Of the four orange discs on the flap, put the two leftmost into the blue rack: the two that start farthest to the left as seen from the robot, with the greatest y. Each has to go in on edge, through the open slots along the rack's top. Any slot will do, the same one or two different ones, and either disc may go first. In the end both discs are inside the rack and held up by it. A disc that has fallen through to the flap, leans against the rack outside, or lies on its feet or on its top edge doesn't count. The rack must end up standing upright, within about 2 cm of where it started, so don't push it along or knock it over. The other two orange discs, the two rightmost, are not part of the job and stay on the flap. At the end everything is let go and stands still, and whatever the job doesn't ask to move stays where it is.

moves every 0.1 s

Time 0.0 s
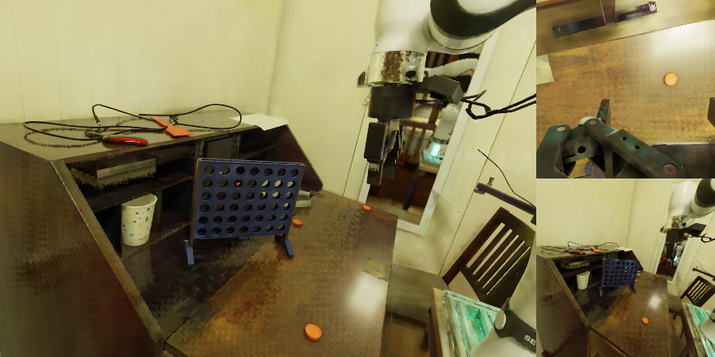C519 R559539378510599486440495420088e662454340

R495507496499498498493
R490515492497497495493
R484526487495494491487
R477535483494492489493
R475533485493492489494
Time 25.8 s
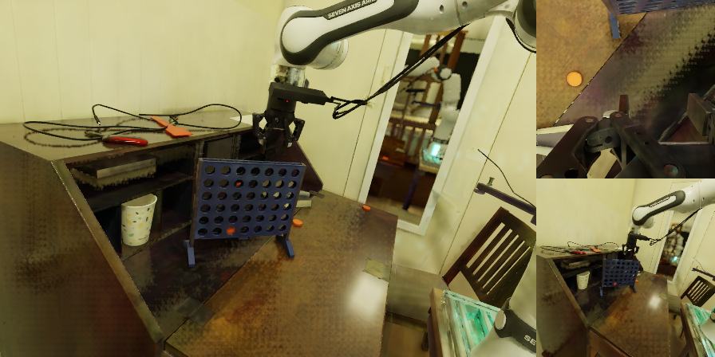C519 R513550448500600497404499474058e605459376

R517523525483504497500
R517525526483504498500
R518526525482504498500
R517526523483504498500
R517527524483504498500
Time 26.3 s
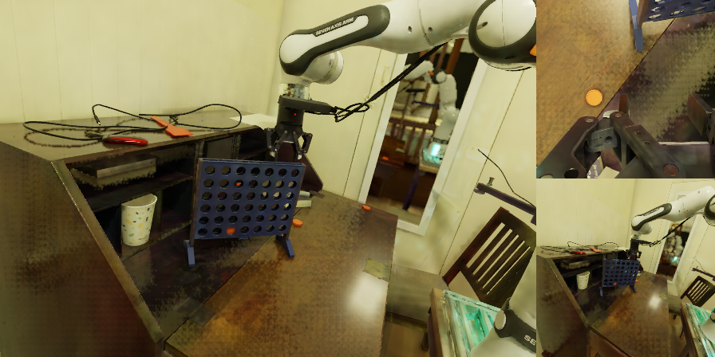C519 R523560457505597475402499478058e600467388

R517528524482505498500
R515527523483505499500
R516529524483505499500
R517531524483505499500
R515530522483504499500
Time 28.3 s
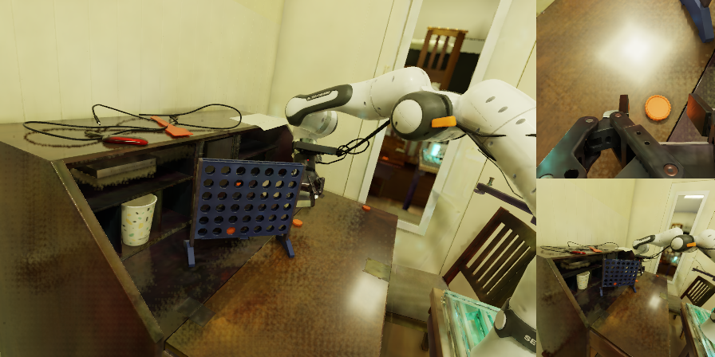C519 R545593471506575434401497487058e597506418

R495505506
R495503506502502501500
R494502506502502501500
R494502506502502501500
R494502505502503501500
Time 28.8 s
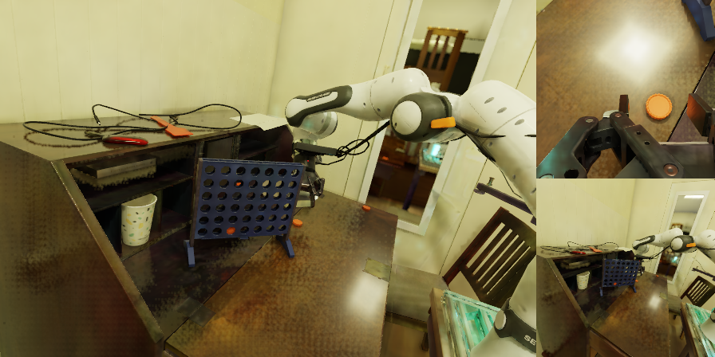C519 R545594471506575434401497487058e597506418

R495502505501503501500
R496502503
R498501502
R498501501
hold
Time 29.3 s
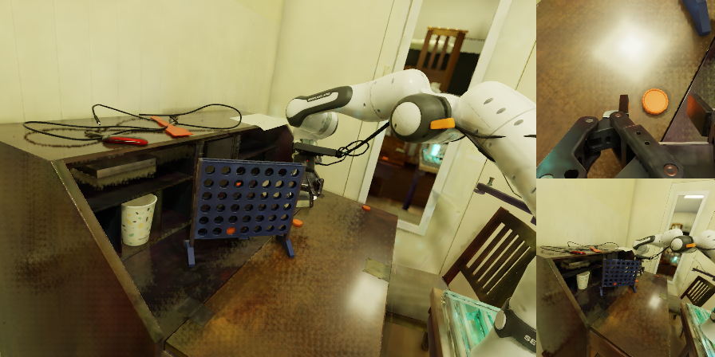C519 R544594472504576435401496489058e597507419

hold
hold
hold
hold
R500503498
R499507496
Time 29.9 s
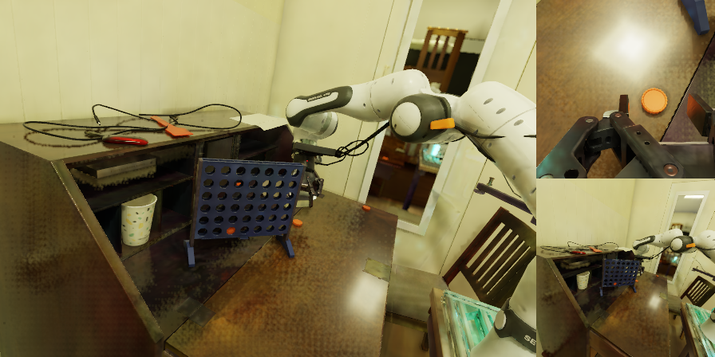C519 R544594472504576435401496490058e597507419

R497514493500499500493
R496519489500499500493
R497522486500499500495
R498520485
R500517486
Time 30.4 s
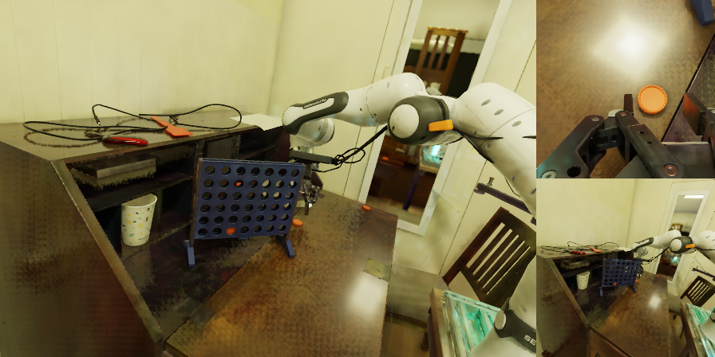C519 R542601470504576435401497490050e596508418

R501510489
R502507491
R502506492
R502507492
R502508491
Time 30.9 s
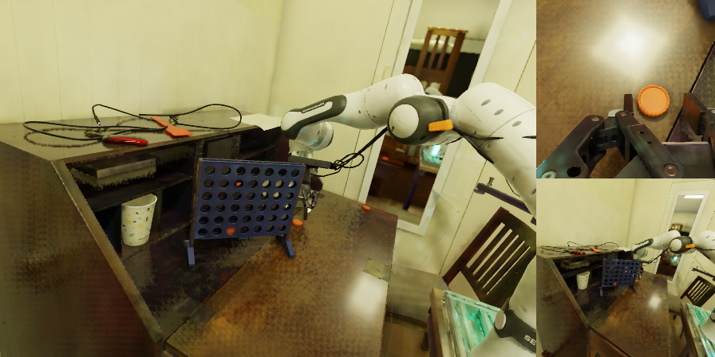C519 R542605469504576435400497491050e595508418

R502509490
R502507491
R502504492
R502501493
R502501494
R502501494
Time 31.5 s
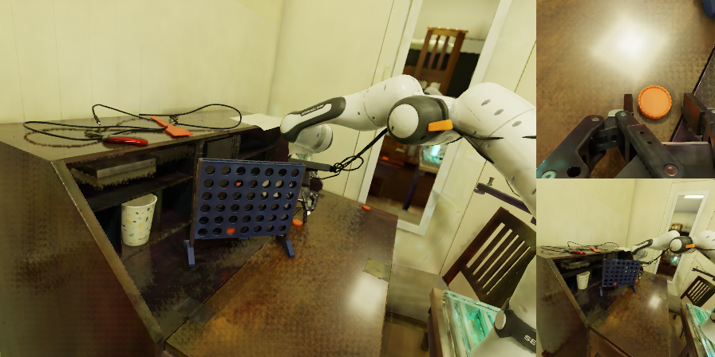C519 R542607468504576435400497491050e595508418

R502501494
R502501494
R502500494
R502500495
R502500495
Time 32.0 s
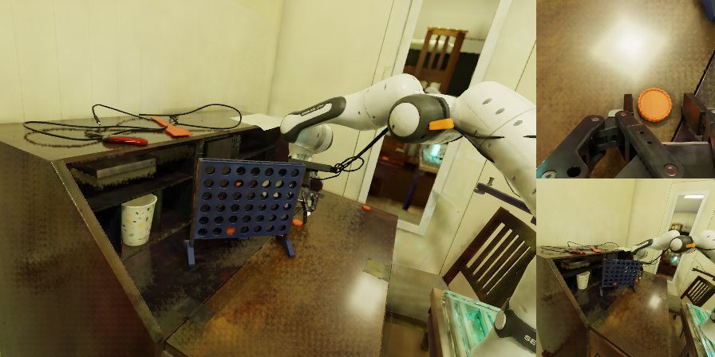C519 R542607467504576435401496490050e595507418

R502500497
R502500498
R502500499
R502500499500500499460
R502500500500500499460
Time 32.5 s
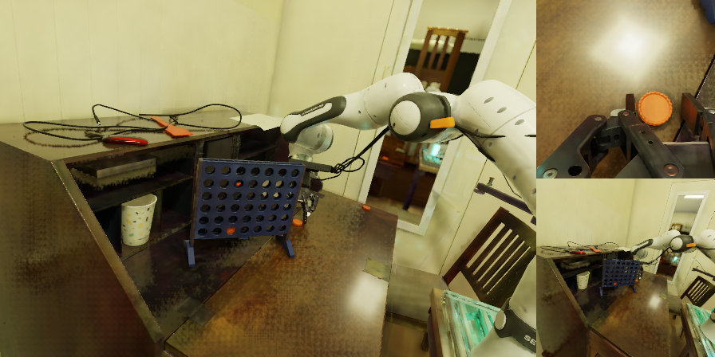C519 R542607466504576435401496490042e595506417

R502501500500500499460
R502501501500500499464
R502502501500500499471
R502502501500500499471
R502502501500500499471
R502502501
R502502501
R502502501
R502502501
R502502501
R502502501
R502502501
R502502501
R502502501
R502502501
R502502501
R502502501
R501491500503499500490
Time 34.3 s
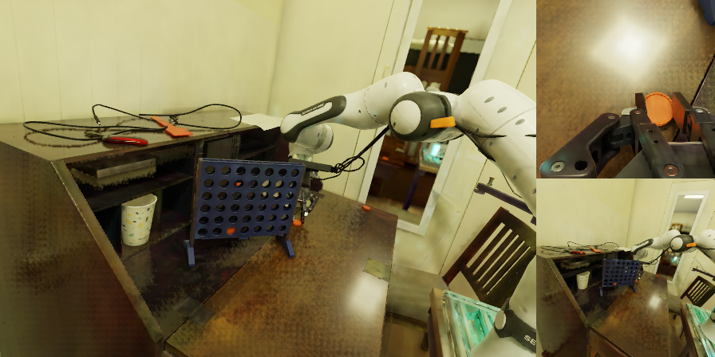C519 R542606466504576435401496490030e595505416

R500480500506499500490
R496459495514497501490
R492439491520495501490
R488425482523494501490
R486419473525494502490
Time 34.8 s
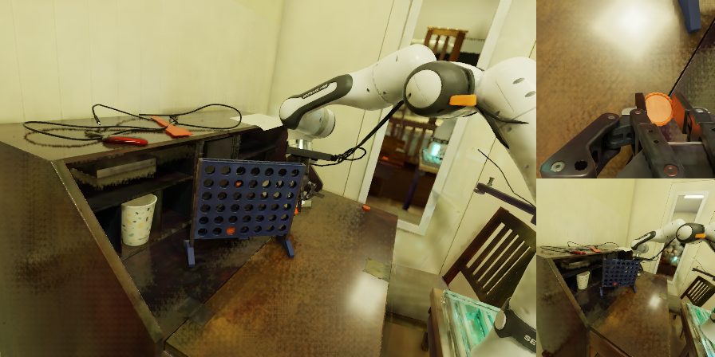C519 R536594466503587450401495485030e595489407

R485422466525495502490
R486429463525496502490
R484435461525497502490
R482439462525498503490
R480442461525498504490
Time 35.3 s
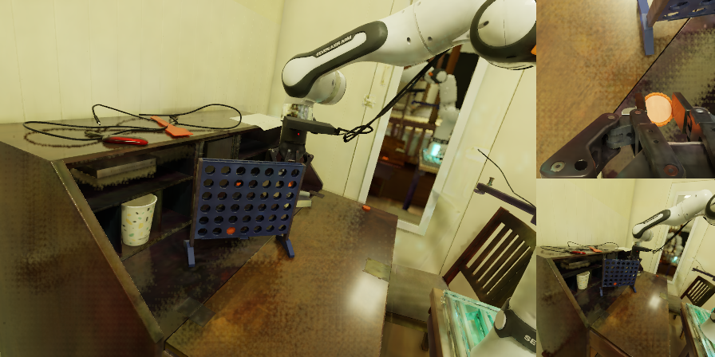C519 R525570453502598480403497476030e602465384

R478443461525498505490
R475445460525497506490
R473446459525497506490
R471448457524497507490
R470450457524498507490
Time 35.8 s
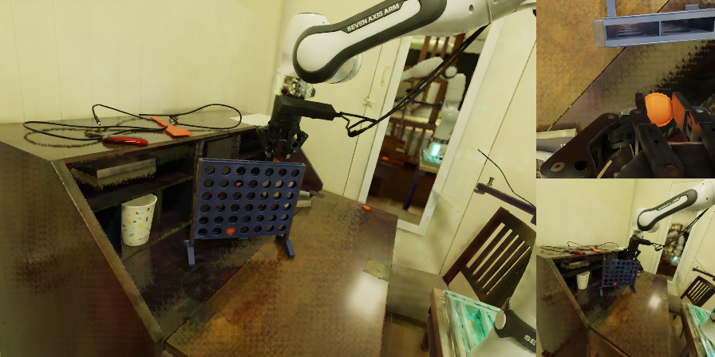C519 R513552437495599510405498468030e613454367

R473457460522498507490
R476463465519499507490
R480470472516500507490
R486477483512501505490
R490483487511501505490
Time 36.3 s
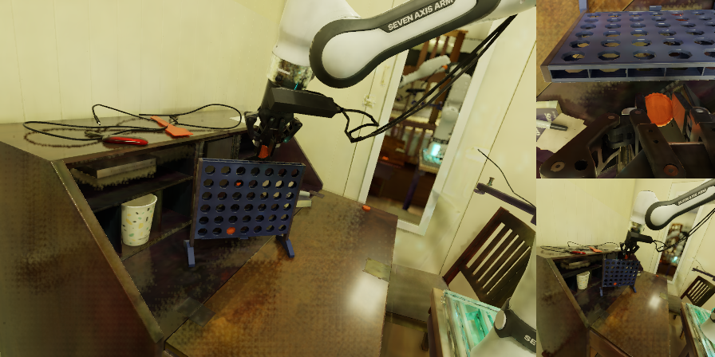C519 R504542422487595530407499464030e620451359

R493488489510501504490
R493491489509501504490
R494491490507502504490
R494490492506502504490
R495489495506502503490
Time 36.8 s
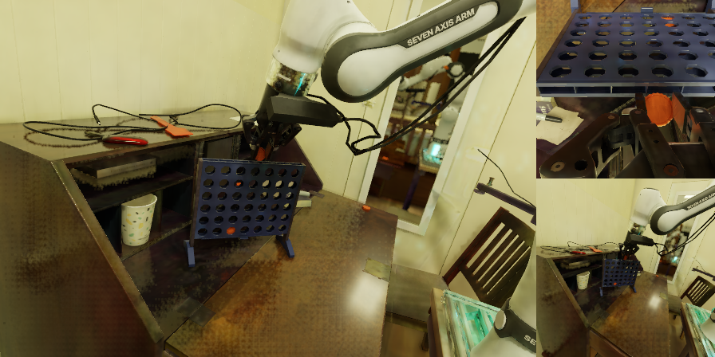C519 R503543416484592537408499462030e623450357

R495488497506502503490
R494489497505502503490
R494489497505502503490
R494489499505502503490
R495488502504503503490
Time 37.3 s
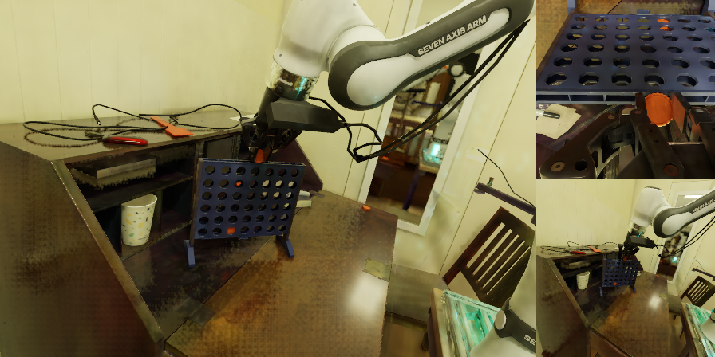C519 R502543413483590541408500461030e624450356

R495488504503503503490
R495487506502503502490
R495488506502503502490
R495488507502503502490
R495489506502502502490
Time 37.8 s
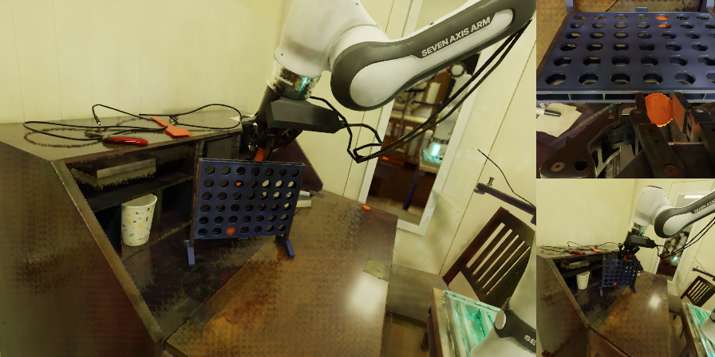C519 R502542413482589542407499462030e624450355

R496491505
R497495504
R498498503
R500500503
R500502502
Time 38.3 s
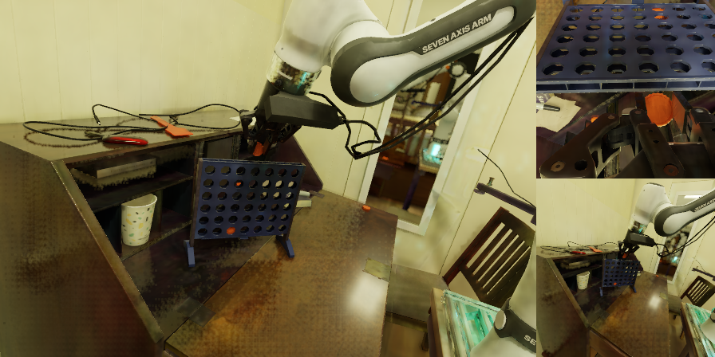C519 R501540414480588543407498463030e625450355

R500502502
R500502501
R500502500
R500502500
hold
hold
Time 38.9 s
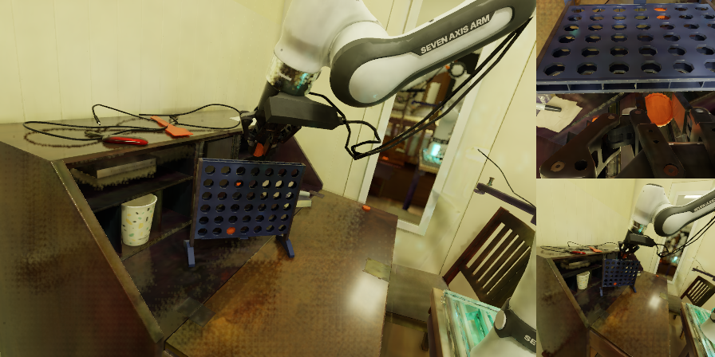C519 R501540414481588543407498463030e624450355

hold
R500503500500500499490
R500506500
R500508500499500498490
R500509500
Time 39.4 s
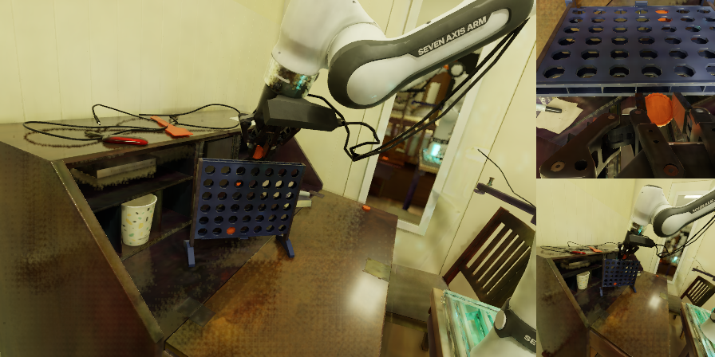C519 R501542414482589543407500463030e623450356

R500509500
R500508500499500499490
R500506501
R500503501
R500502501
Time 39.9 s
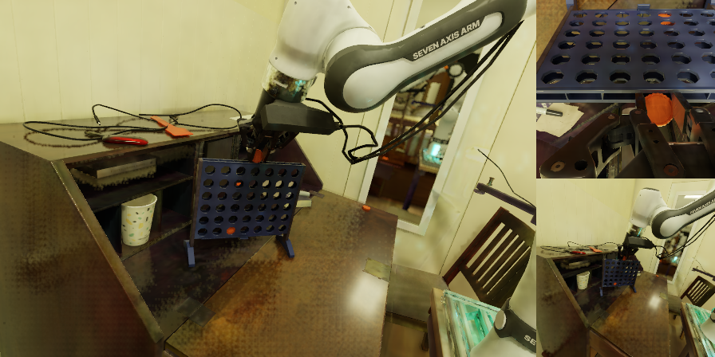C519 R501544414484589542407501463030e622450356

hold
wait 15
R500502499501499501490
R500501499503499504490
R500500499505499504490
R502500499506500504490
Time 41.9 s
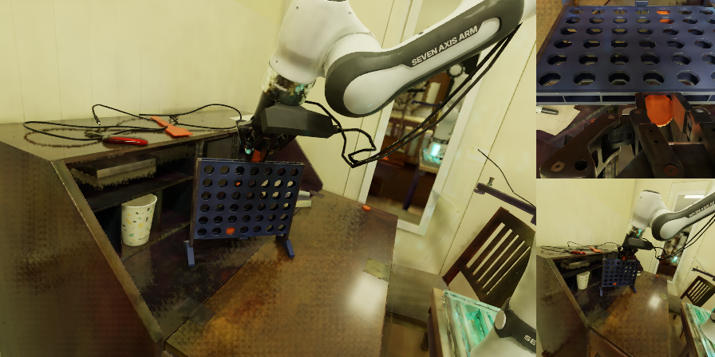C519 R500545415481588544408499462030e622450357

R504500498507501504490
R505500497507502504490
R506500496507502503490
R506499496507502503490
R506499496506502503490
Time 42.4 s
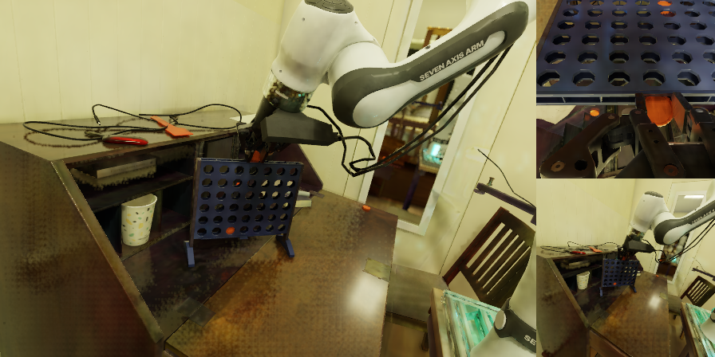C519 R500545415479584550408500462030e622450356

R505499496506502504490
R505499497505501503490
R505499497503501502490
R505499497502501502490
R505499498
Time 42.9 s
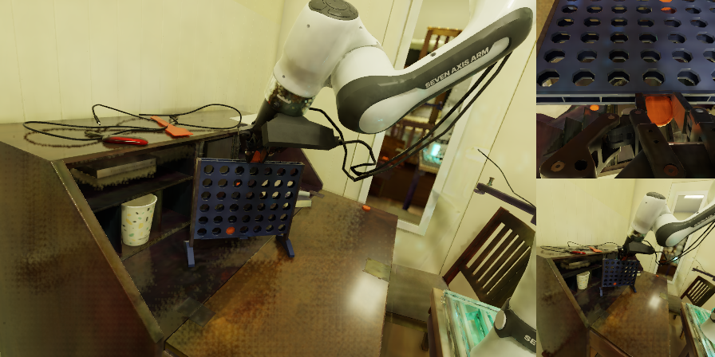C519 R500545415477582553408499462030e623450355

R504499498
R504499498
R503499499
R502499500
R501499501
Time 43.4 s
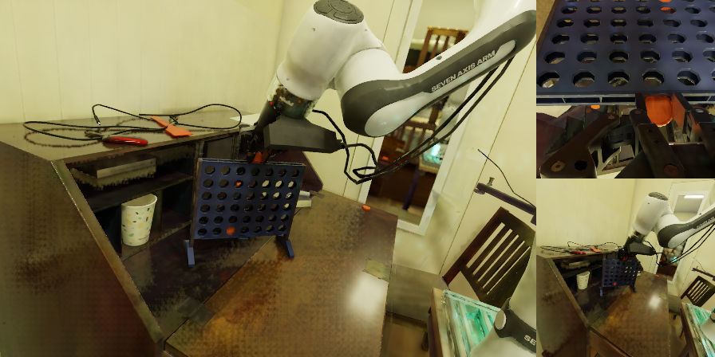C519 R501545414477581554407498462030e624450355

R501499502
R501499502500501500517
R501499501500501500517
R501499501500500499517
R500498501500500499508
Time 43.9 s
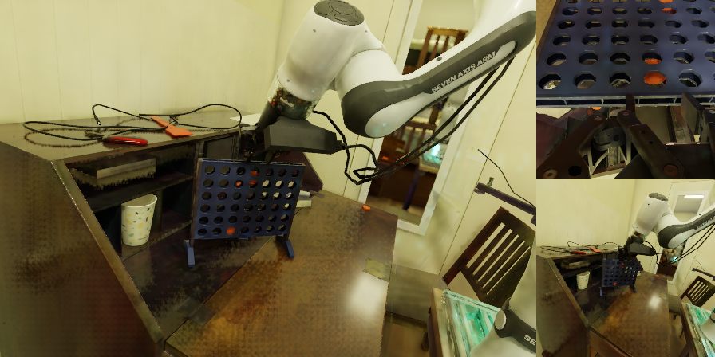C519 R502545414477581554407498463047e624450355

R499497501
R499497501
R499497501
R499497501
R499497501
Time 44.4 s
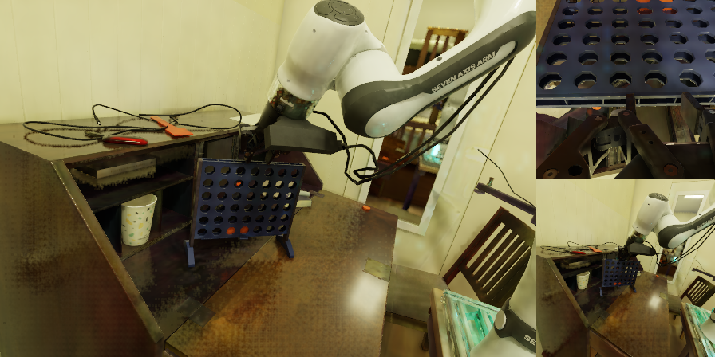C519 R502545414477581554407498463047e624450355

R499497501
R499497501
R502493496500500499512
R504489491500500499512
R509483479498500499521
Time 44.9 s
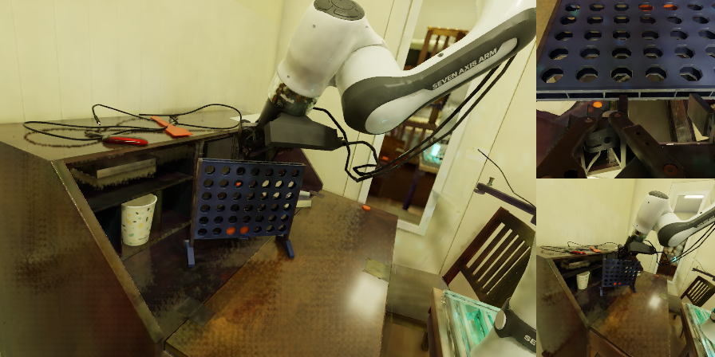C519 R502543414478581554407499463059e625450354

R512478469496500498512
R515479463495500497511
R516482463495499497500
R516487468496499498500
R513495478497499498500
